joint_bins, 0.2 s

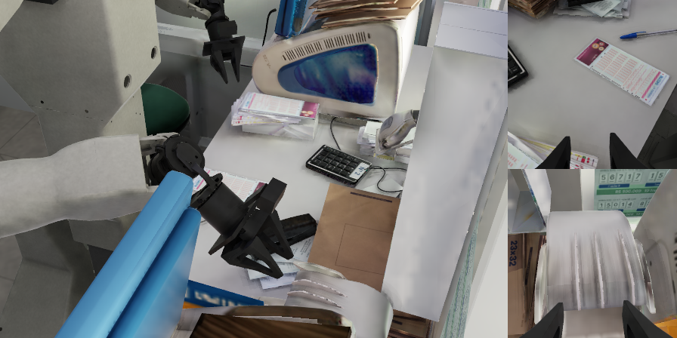R joints 8 -60 3 123 -84 -35 -45, 546 -391 293, 79 -9 -60, -11 -99 1, 41. L joints -58 28 23 -136 7 14 50, 239 247 176, 48 -67 -57, -82 -58 -2, 27. Camera 705 -997 989, -24 73 -64, 95 31 0

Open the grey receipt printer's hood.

147 130 118 138 139 138 128 116 128 128 128 128 128 128 128 77
